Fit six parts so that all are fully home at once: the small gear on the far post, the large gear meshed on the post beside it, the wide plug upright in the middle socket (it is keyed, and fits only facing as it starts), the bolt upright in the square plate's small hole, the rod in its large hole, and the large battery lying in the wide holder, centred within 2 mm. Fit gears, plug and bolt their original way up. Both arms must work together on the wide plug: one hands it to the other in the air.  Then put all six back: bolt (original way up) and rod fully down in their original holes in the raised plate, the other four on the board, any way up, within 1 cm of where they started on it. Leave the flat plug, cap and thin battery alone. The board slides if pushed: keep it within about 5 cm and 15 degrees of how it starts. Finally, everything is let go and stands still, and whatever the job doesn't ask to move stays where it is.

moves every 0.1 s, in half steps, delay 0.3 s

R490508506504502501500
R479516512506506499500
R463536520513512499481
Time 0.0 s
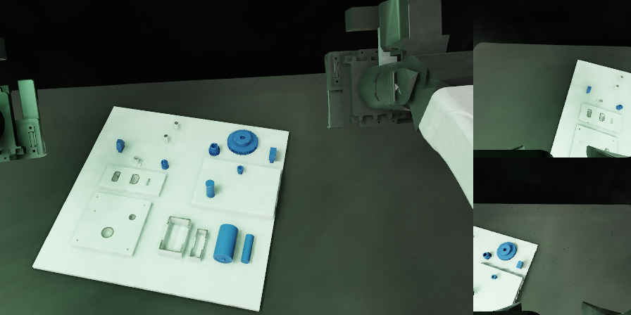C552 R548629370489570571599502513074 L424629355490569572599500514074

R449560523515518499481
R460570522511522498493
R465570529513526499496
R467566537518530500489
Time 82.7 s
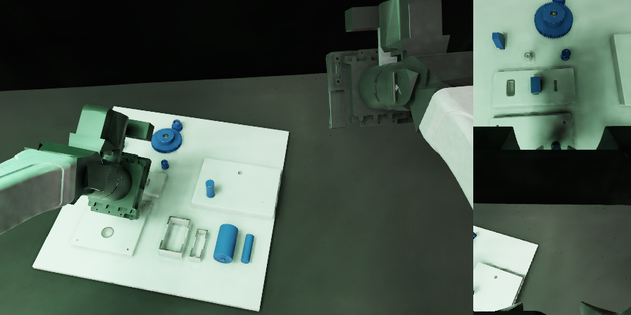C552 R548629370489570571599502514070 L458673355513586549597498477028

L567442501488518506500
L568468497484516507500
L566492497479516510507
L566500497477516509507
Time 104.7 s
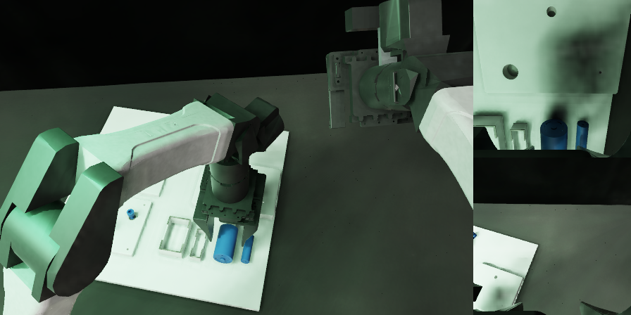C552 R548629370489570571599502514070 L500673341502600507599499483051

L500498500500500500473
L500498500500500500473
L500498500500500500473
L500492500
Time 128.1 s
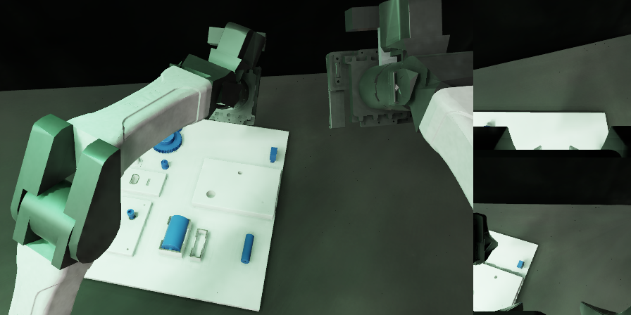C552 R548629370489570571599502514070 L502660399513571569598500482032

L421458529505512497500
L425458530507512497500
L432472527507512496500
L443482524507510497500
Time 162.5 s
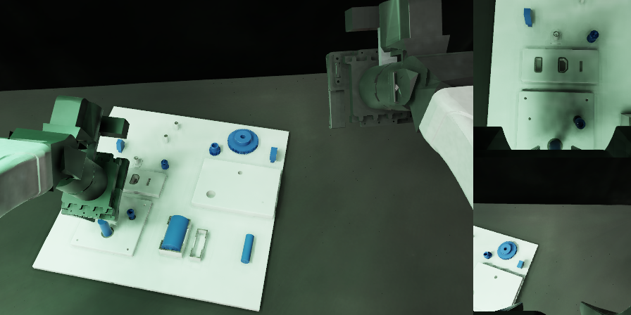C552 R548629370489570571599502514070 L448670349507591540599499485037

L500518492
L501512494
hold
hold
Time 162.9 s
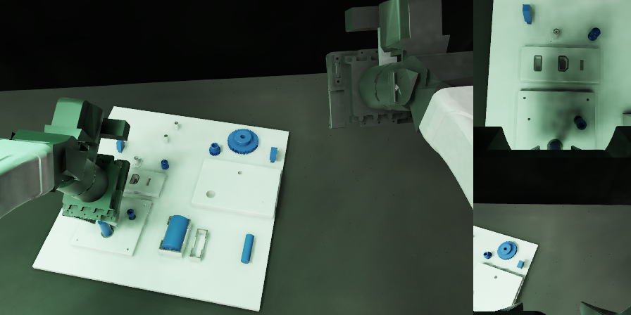C552 R548629370489570571599502514070 L448671349507592538599499485037

hold
hold
L502500500500500500462
L502500500500500500462
L502500500500500500476
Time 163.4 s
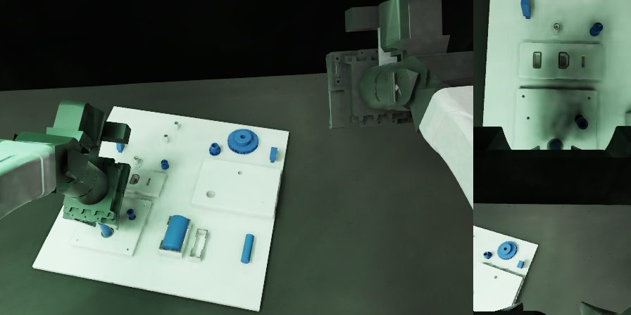C552 R548629370489570571599502514070 L448672348507593537599499485037

L500500500500500500487
L500500500500500500487
L500500500500500500487
L500492500
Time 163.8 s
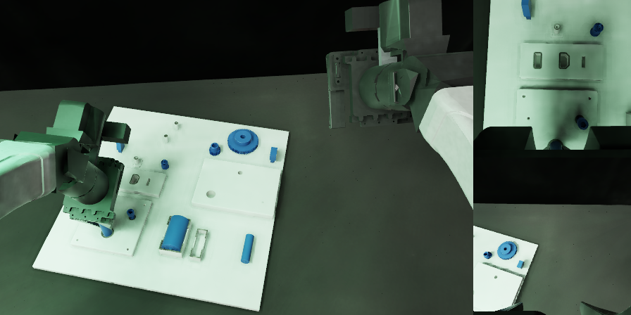C552 R548629370489570571599502514070 L448672348507592537599499485013

L500486500
L500470498
L500452498
L506434501
L510420502500502500490
L532418512500508500490
L556422515500514498490
L549444509500512500490
L553466510496512501490
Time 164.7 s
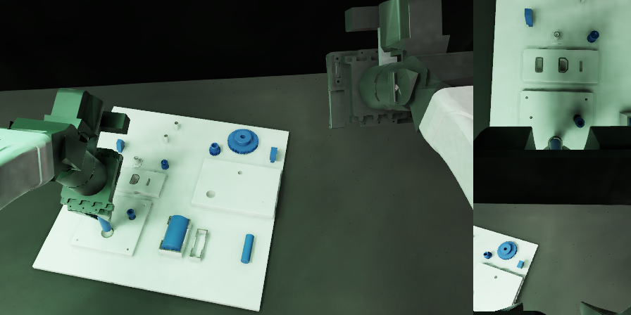C552 R548629370489570571599502514070 L449667350507593537599499484013

L557482509491512502490
L570480518493514503490
L580474527498516501490
L580474529498516500490
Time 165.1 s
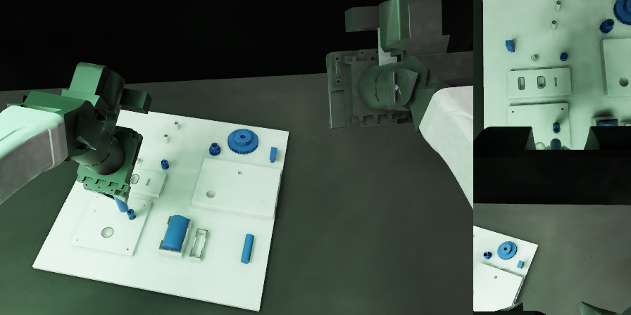C552 R548629370489570571599502514070 L458659354511592538597499475013

L575478530498514501490
L576486528498514501490
L576492526498516501490
L576494526498516501490
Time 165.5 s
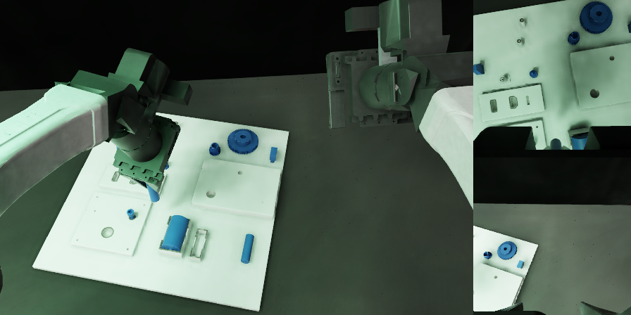C552 R548629370489570571599502514070 L471658359515592536594499465013

L566502524498514501490
L557506519498514501490
L544510512498512501490
L529504507498508501490
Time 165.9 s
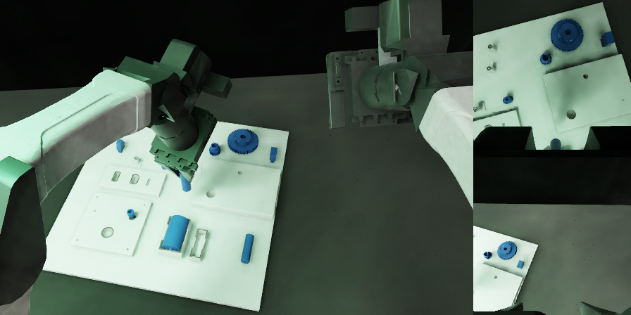C552 R548629370489570571599502514070 L484659364518592534590499456013

L519504505500506502490
L513504505
L511506507
L513508507
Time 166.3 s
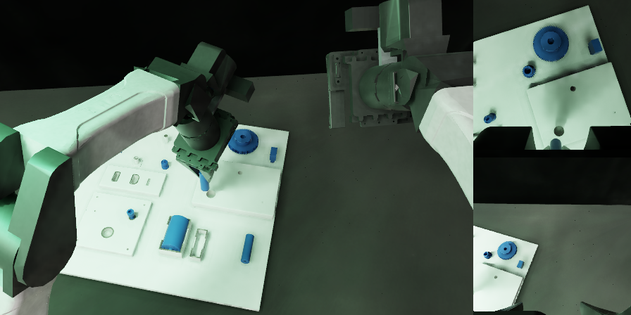C552 R548629370489570571599502514070 L491663366519593532588499452013

L512510509502506499490
L511508507
L509512504
L506516501
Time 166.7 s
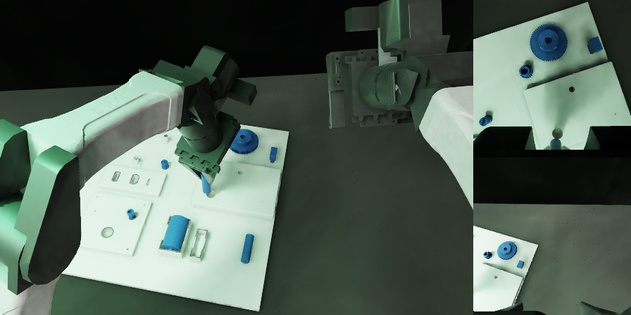C552 R548629370489570571599502514070 L491665367519593531588499452013

L504518501
L504516499
L504510499
L504506501
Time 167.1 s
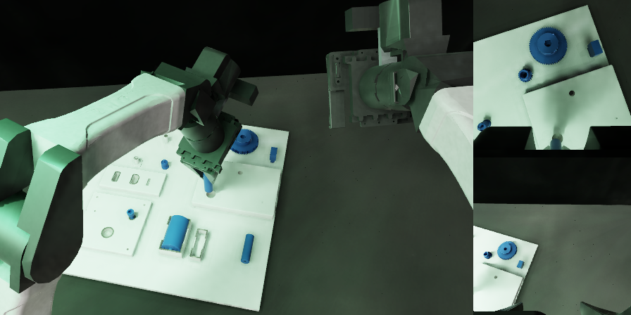C552 R548629370489570571599502514070 L492666367519593532587499451013

L504504499
L504504499
L502504499
L504504499
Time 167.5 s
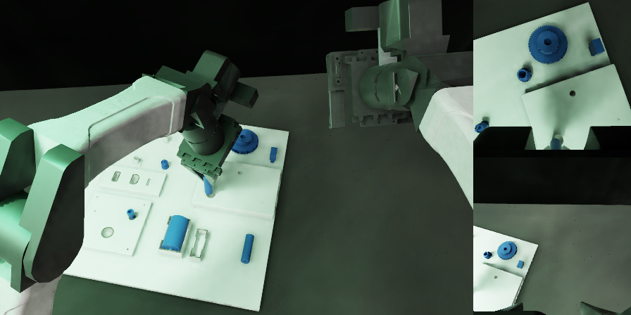C552 R548629370489570571599502514070 L492667368519593532587499451013

L502504499
L502502499
hold
hold
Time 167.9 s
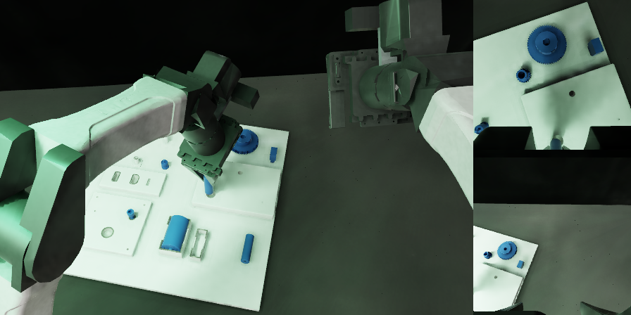C552 R548629370489570571599502514070 L492668368519593532587499450013

hold
L500500498498496500490
L502500499499494498490
L502502499499494498490
L502506499498494500490
L500512498496494499490
L501516496496494501490
L500512498496494499490
L500506498496494499490
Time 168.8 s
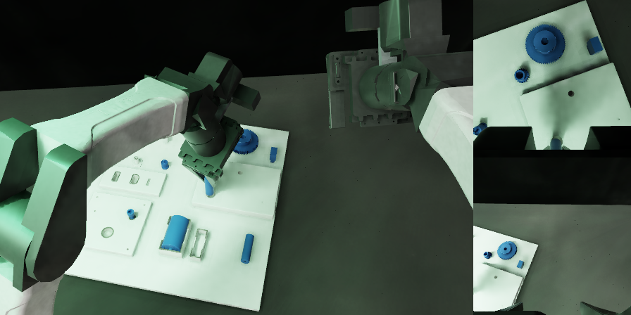C552 R548629370489570571599502514070 L492668367519593531586499450013

L500506498498494500490
L500506498498494500490
L500506498498494500490
L500506498498494500490
L500506498498494500490
L500506498
L500506498
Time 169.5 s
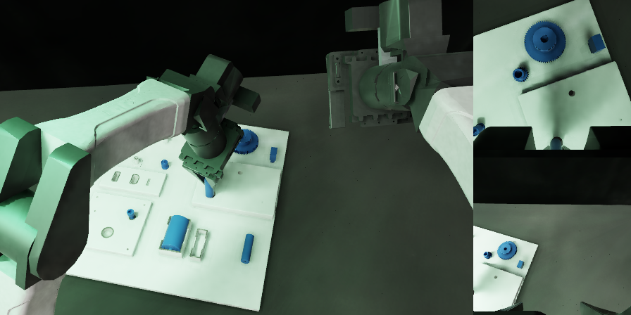C552 R548629370489570571599502514070 L492669367519593531587499450013

L500506498
L500506498
L500506498
L500506498
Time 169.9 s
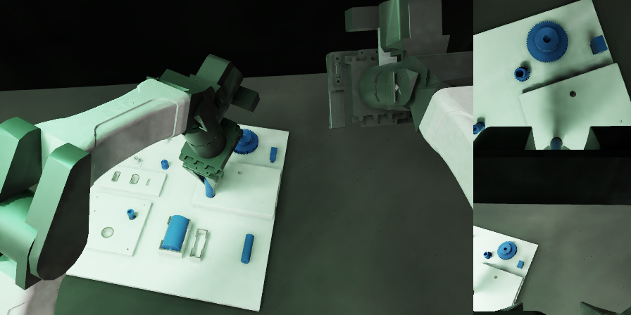C552 R548629370489570571599502514070 L492669367518593531588499452013

L500506498
L509504504499502496490
L519500508502502490490
L525500514505502487490
L531498517506504485490
L534498520506504483490
L532496520508506483490
L529486517508504483490
L525480514508504485490
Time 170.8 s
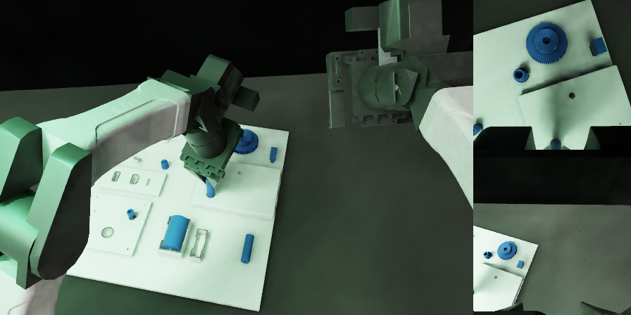C552 R548629370489570571599502514070 L493670368519593531588498453013

L518482510507504489490
L511484507504502493490
L507488504503502495490
L502490500500502498490
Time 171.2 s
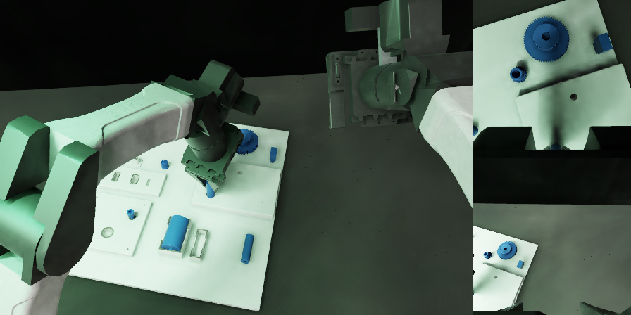C552 R548629370489570571599502514070 L493673368518594530588498453013

L499492498500500500490
L497492497
L499496498
L498502500
hold
L500504500
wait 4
L500494502502500499490
L501486502
L501488502504500499523
L501488502504500499523
L501488502504500499522
L501484506
L500482508
L500482508
L500482508
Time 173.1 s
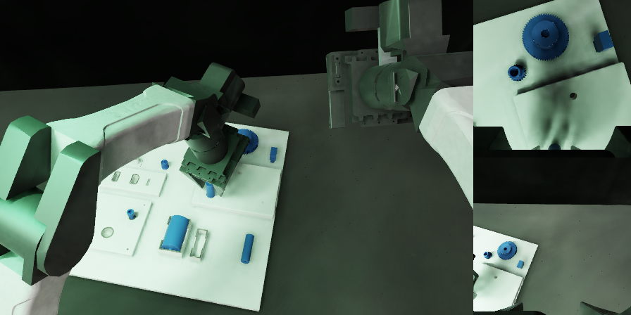C552 R548629370489570571599502514070 L493673367518594529588498453036

L501474506
L501464506
L501442504
L501420504502502499500
L500398502
L495390497
L470406481500496502500
L448420467500494502500
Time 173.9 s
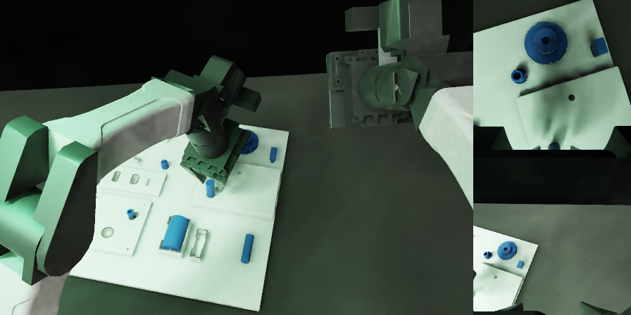C552 R548629370489570571599502514070 L494669369519593531588498453036

L422442455501488502493
L406462452506484499493
L403480459506482499500
L409492475513482497500
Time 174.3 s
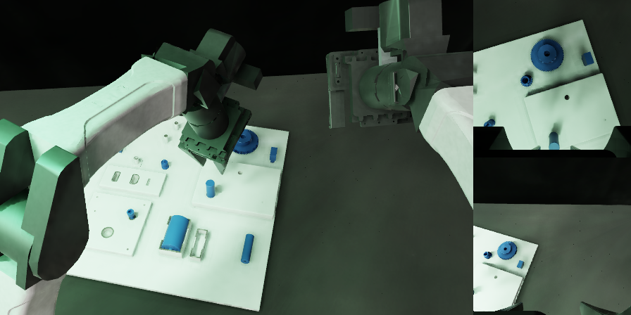C552 R548629370489570571599502514070 L493658368520592533588498453034

L417496487517482496500
L417498485522482495500
L419498487522482495500
L424498493524484495500
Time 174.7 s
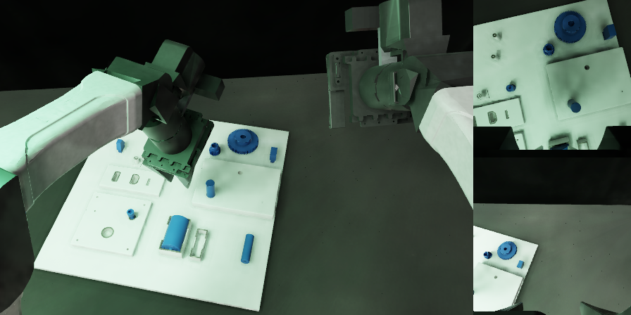C552 R548629370489570571599502514070 L479658359517593533592498461029

L433500499522486495500
L450496505519490496500
L463500508517494498500
L473502510515498499500
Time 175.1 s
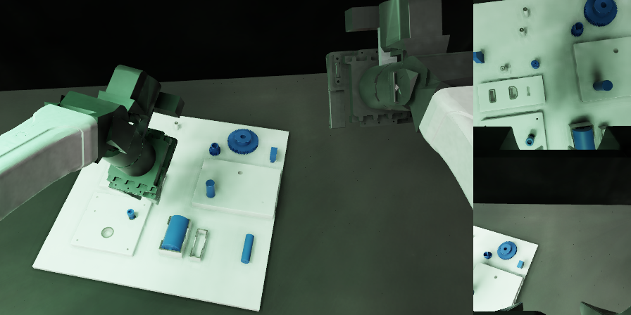C552 R548629370489570571599502514070 L466661353515591539595497470029

L474506506513498499500
L474506506512498501500
L476500507512498501500
L482494508512500501500
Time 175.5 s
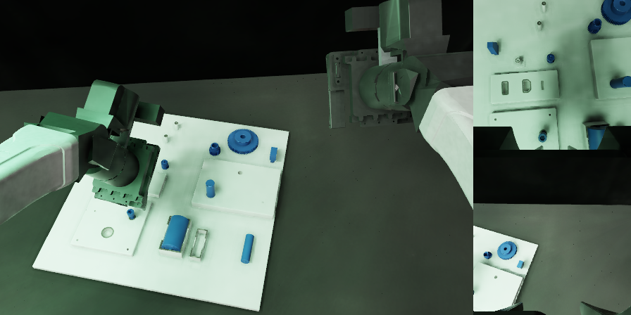C552 R548629370489570571599502514070 L461664353514589544597498474029

L483494510510500500500
L485496511510500500500
L486500509508500500500
L488500507506502501500
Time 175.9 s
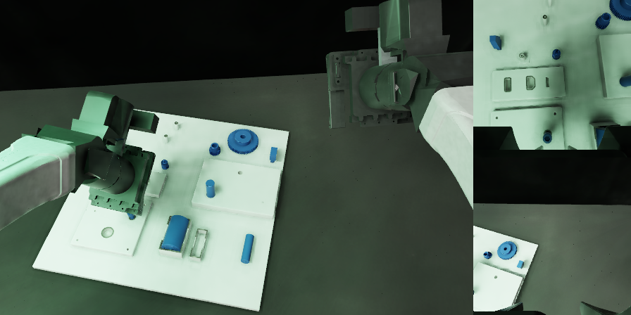C552 R548629370489570571599502514070 L460668352514588545597498475029

L488496506
L488494506
L487494503
L487494501
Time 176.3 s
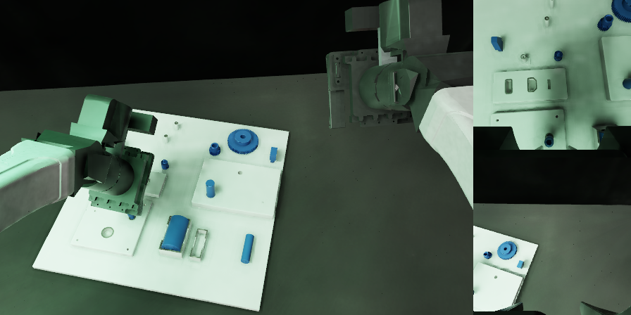C552 R548629370489570571599502514070 L459669353514587547597498476029

L487494501
L490496500
L492496498
L496494499
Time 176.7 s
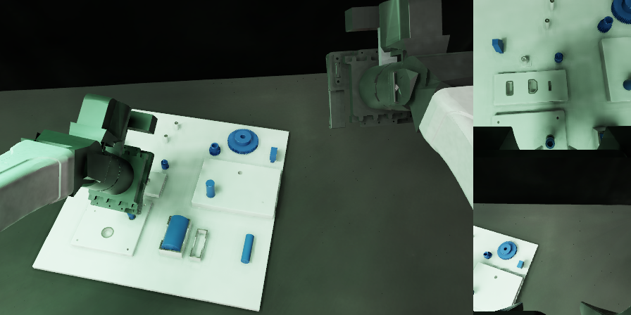C552 R548629370489570571599502514070 L459668354514587547597498475029

L500492502
L500494502
hold
hold
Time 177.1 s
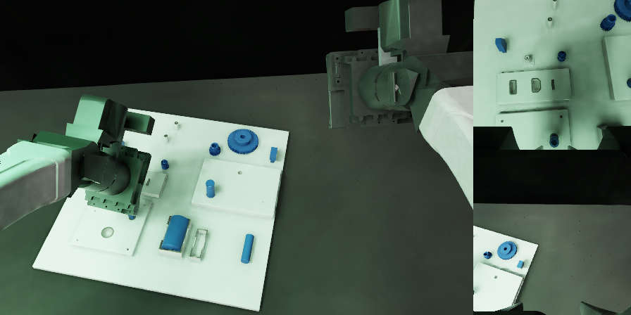C552 R548629370489570571599502514070 L458668354513587548597499475029

hold
L501502502
L501504502
L501512504
L501520504
L501522504
L500526502498498500500
L500530502
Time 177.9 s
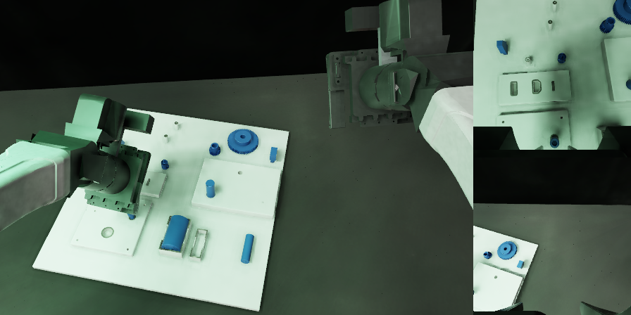C552 R548629370489570571599502514070 L458668354513586549597499475029

L500534502
L500534500
L500534502
L500534500494498501500
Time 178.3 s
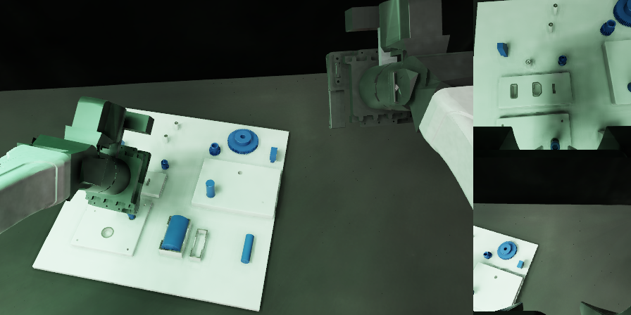C552 R548629370489570571599502514070 L458669355514585550597499475029

L499532498493498503500
L499530494491498502500
L499528494491498502500
L501528494492498500500
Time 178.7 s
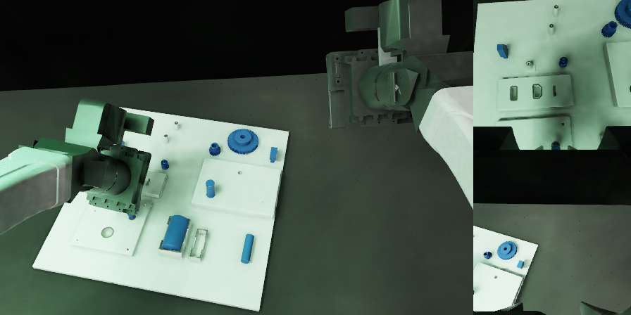C552 R548629370489570571599502514070 L458670356514585552597499475029

L501528494492498500500
L501522494494498501500
L501514494
L500504498
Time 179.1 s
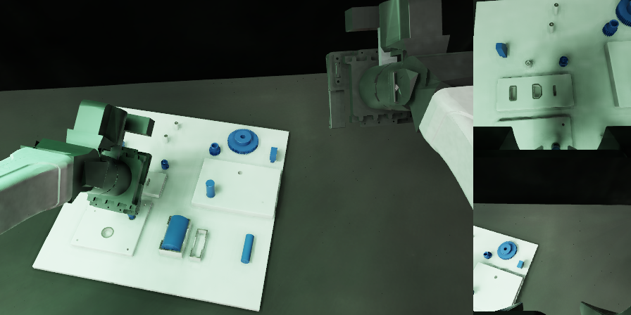C552 R548629370489570571599502514070 L458671356514585551597499475029

hold
hold
hold
L502500500500500500470
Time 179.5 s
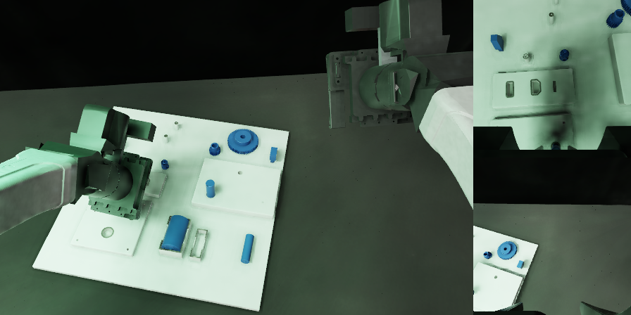C552 R548629370489570571599502514070 L458674355513586549597499475029

L502500500500500500470
L500500500500500500484
L500500498500500500491
L500500498500500500491
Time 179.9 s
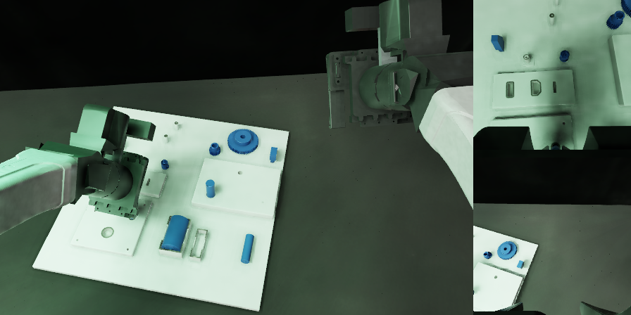C552 R548629370489570571599502514070 L458673355513586549597499476012

L500500498500500500491
L500494498
L500488498
L500470498
L500452498
L502434500500502500491
L506418501
L528412513502508499491
L550410522504512499491
